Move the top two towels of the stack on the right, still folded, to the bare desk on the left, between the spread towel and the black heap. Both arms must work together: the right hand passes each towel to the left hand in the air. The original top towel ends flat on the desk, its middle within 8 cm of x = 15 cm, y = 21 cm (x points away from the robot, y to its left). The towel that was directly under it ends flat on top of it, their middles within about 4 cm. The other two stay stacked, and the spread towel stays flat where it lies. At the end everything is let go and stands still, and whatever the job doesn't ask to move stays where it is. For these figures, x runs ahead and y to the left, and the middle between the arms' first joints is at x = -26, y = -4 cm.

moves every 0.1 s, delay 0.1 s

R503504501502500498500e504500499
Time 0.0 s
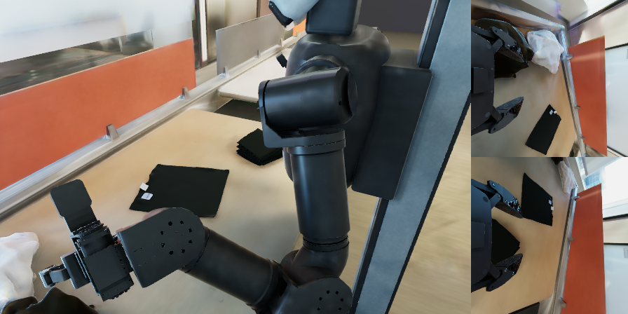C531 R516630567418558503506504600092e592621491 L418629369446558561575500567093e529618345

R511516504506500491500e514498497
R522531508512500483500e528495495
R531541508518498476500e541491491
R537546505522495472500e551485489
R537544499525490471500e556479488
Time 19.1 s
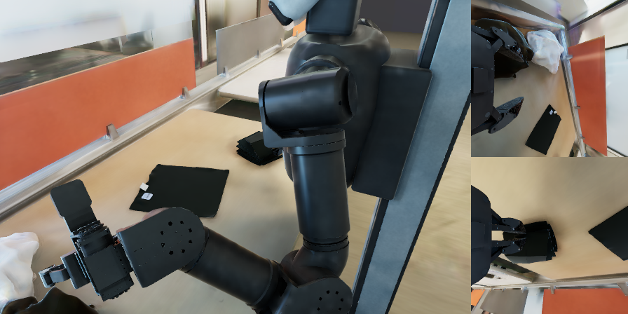C531 R539672555464572560464430562010e632602480 L418629369446558561575500567093e529618345

R490454489498498499491
R488456487498497499491
R481459486498495499491
R474461485498493499491
R465463484498491499491
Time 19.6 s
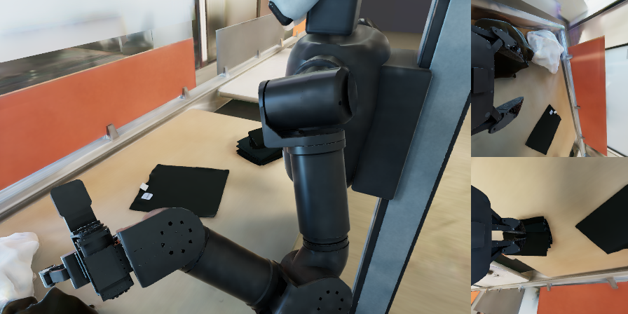C531 R532652548463576554457435563010e631601488 L418629369446558561575500567093e529618345

R460464483498490499491
R456464483498489499491
R455464483498488499491
R455463483499488500491
R456463483499488500491
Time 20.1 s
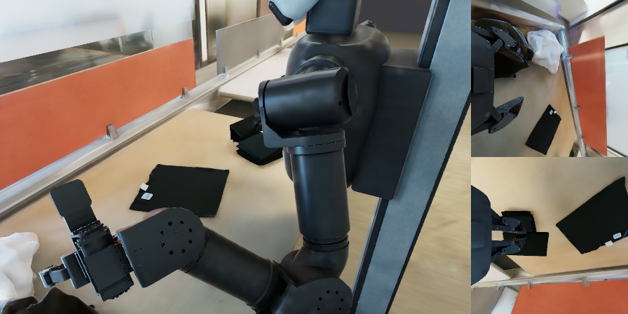C531 R513636538458581541442441556010e616609501 L418629369446558561575500567093e529618345

R456464483498489500491
R456463484499489500491
R472476492500493501491
R488489499
Re497502497
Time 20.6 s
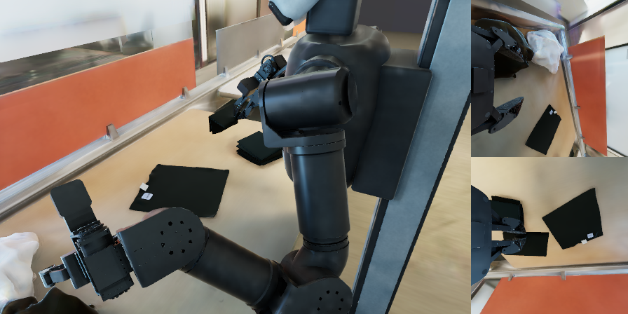C531 R498624532453582533434443549010e598614509 L418629369446558561575500567093e529618345

Re497503496
hold
R495501499500499500491e496500502
R481503494500493500491e490498510
R463506487501486500491e483494520
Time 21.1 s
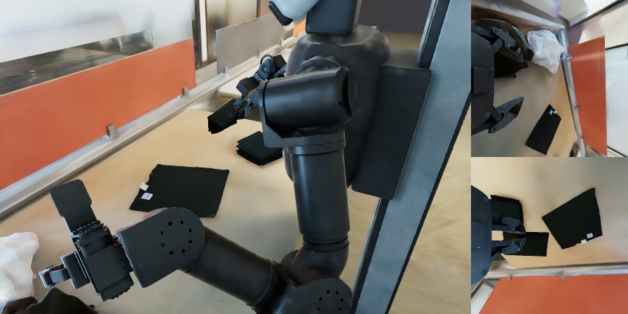C531 R495625531452582531432443546010e595614512 L418629369446558561575500567093e529618345

R454508483501483500491e478490528
R452511482501482500491e476486531
R456512485501483499491e477483531
R465513489501485498491e480482528
R474510494500489499491e485484522
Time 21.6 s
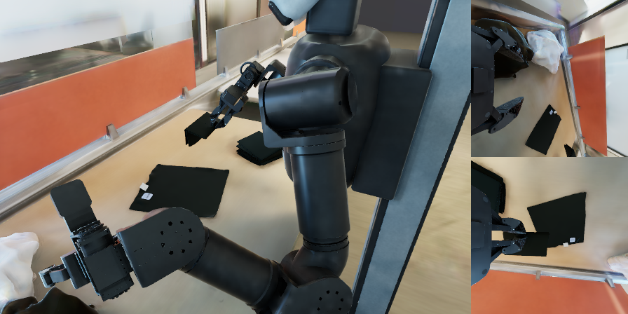C531 R473631522446583516421444524010e586608523 L418629369446558561575500567093e529618345

R485506498500494499491e490490514
R493502499e495496505
R497499498
R498499498
R499499499
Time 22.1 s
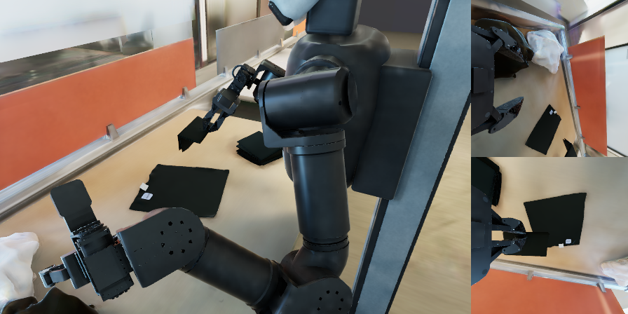C531 R470633522447584513419445520010e583604528 L418629369446558561575500567093e529618345

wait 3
L499501501e499500500
L496503505e498501501
L493506512499500500500e496501503
L489509519498501501500e493502505
L486512526498502501500e491502506
L484514532497502501500e489503507
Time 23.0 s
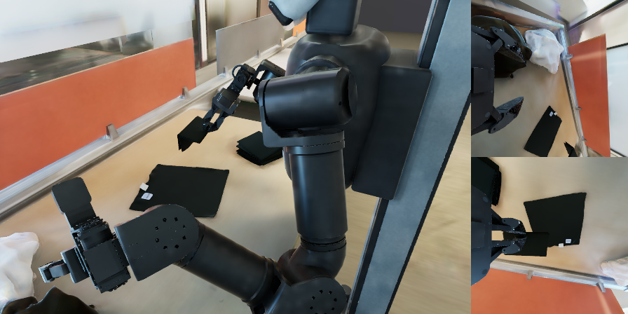C531 R470633522446583513419445520009e583605528 L414633375445559559575503566093e527619347

L483516538496502502500e488503509
L483517545496503503500e488503510
L484518551495504503500e486503511
L484518555494504504500e484503513
L486517560493505505500e484502514
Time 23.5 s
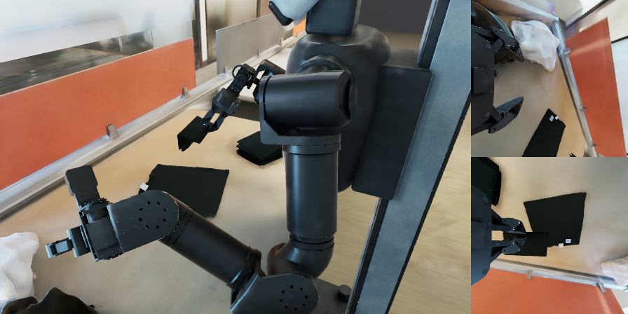C531 R470633522446583513419445520009e583605528 L404641396443561555576513564093e520620352

L490516564492505506500e483502514
L492514568492506508500e483501514
L497513570491507509500e483501515
L501511570490507511500e483500515
L505508572490508513500e483500515
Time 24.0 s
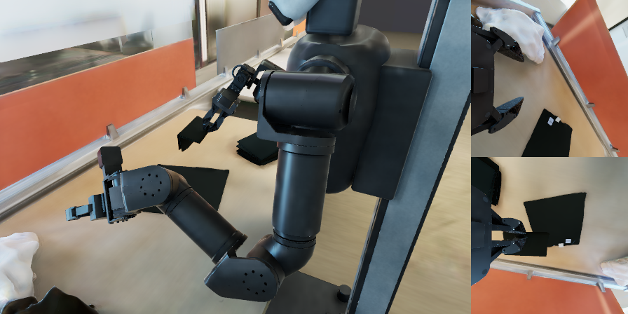C531 R470633522446583513419445520009e583605528 L399648427437560550576535554093e512621358

L511506571489508514500e484499515
L515502570489509516500e484498515
L521499569490510518500e485498514
L525497565491510519500e486497513
L530494563491511520500e486497512
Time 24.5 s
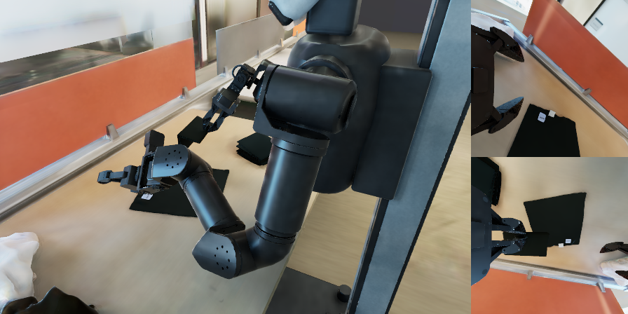C531 R470633522446583513419445520009e583605528 L405647460427548549567565536093e505620365

L535492559492511522500e487497512
L540491554494512522500e488496510
L544492549494512522500e488496508
L546491544495512523500e488496508
L550492540496513522500e489496507
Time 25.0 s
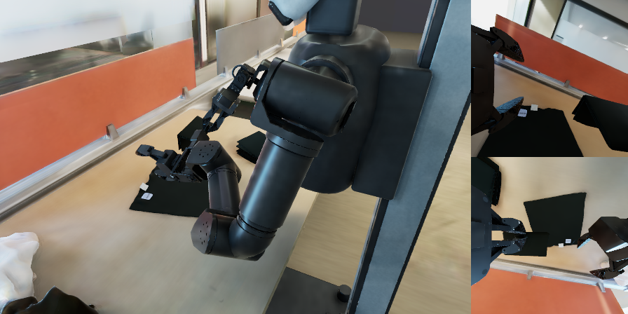C531 R470633522446583513419445520009e583605528 L424641485422522559539590518093e499618370

L552494533497514521500e490496504
L552493527499513521500e491496503
L552496521500513519500e491496503
L551498517500513518500e492496502
L548499512500512516500e492496502
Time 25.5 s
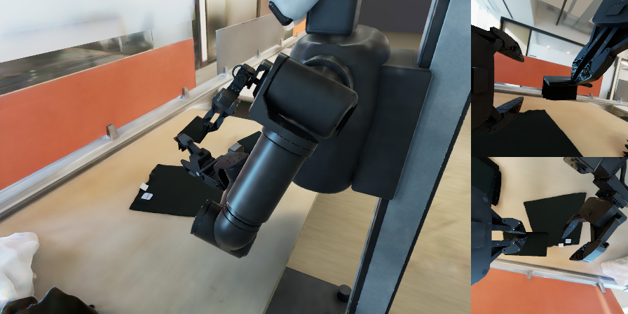C531 R470633522446583513419445520009e583605528 L449636498433496574507599512093e495617372

L545500508500511514500e493496502
L539500504500510513500e494497501
L533502502500509511500e495497500
L526502500501507508500e495497500
L519502500501505505500e496498500
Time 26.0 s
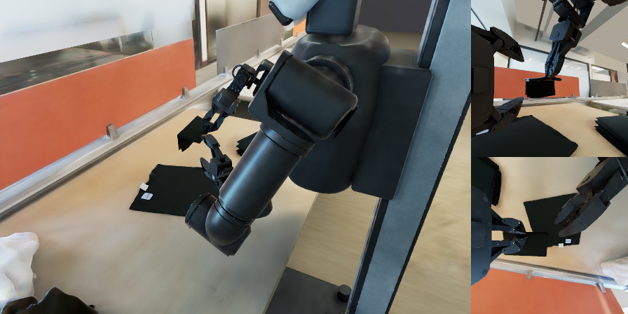C531 R470633522446583513419445520010e583605528 L467636501449482584489598514093e492615373

L511502500500503503500e498499500
L504501500e499499499
hold
hold
hold
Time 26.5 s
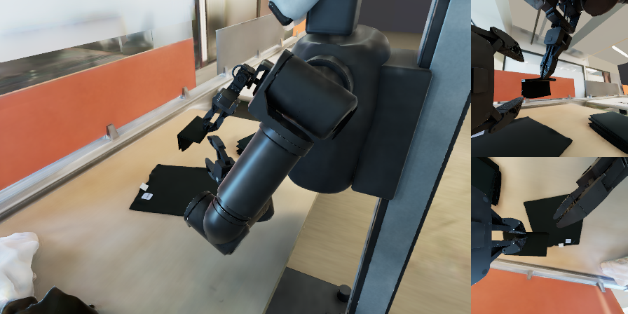C531 R470633522446583513419445520010e583605528 L470636501451481585487598514093e491615373

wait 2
L497499505500500500460
L494498510500500500460
L493497513500500499460
L492497512500500499473
L493497510500500500488
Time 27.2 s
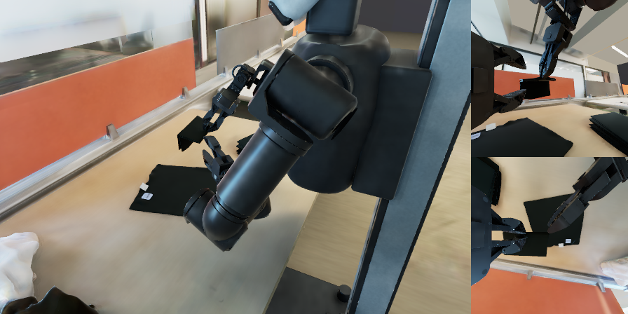C531 R470633522446583513419445520010e583605528 L468636505452481585487598514049e490614376

L493498509500500500495
L494498508
L494498508
L495498508
L496498507
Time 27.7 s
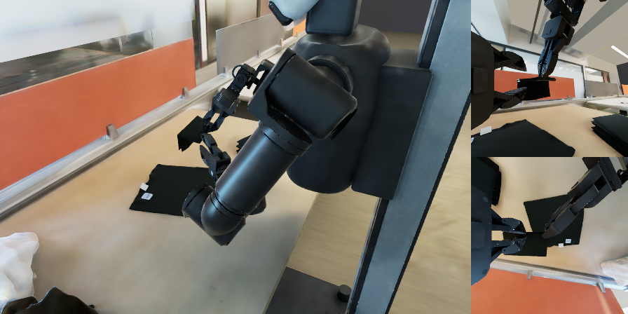C531 R470633522446583513419445520010e583605528 L465635508452481586487598514045e490614379

L496498506
L496499506
L496499505
L496499505499499499500
L497499504
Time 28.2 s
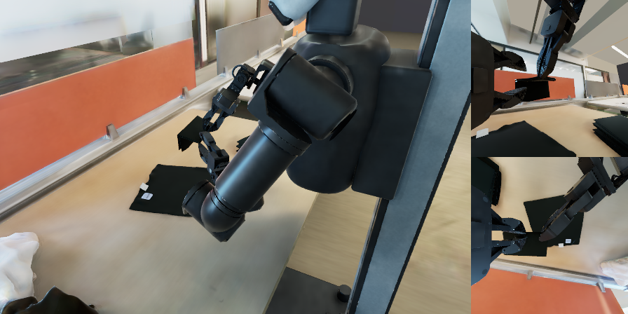C531 R470633522446583513419445520010e583605528 L464635511452482586487598514045e489613381

L497498504500500499490
L497498504500500499490
L496498504500500500492
L497499505
L496499505
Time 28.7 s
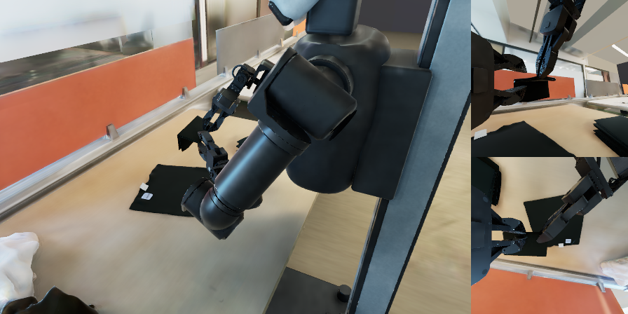C531 R470633522446583513419445520010e583605528 L463634512452482586487598513036e489613382

L497498503
L497498503501499499488
L497499504500499499488
L498499504500500500491
L499500502500500500473
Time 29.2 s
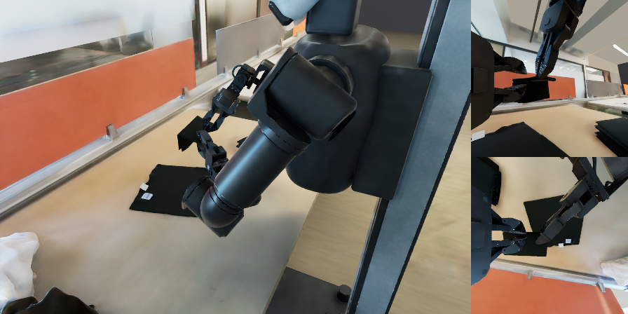C531 R470633522446583513419445520010e583605528 L462634514452482586488598514025e489613383

L499500501500500500475
L500499501500500499483
L500499501500500499492
L500499501500500500492
L500500500500500500492
